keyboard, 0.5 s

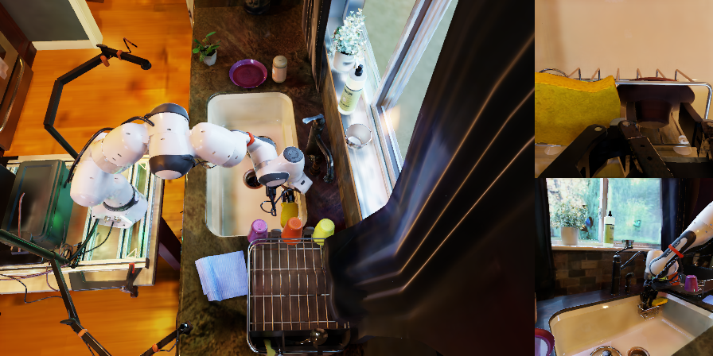R 113 1346 606, 2 100 1, -6 -1 100, 45. Camera 1284, 1 89 46, 100 -2 0

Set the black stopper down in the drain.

> d1 f11 x1
